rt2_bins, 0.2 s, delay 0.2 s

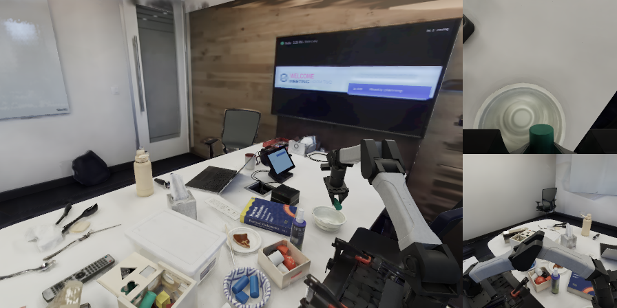R 310 -454 126, 9 -38 -92, -81 -57 16, 26. Camera 92 542 669, 62 -71 -34, -75 -66 3

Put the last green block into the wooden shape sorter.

0 128 128 127 128 128 129 255
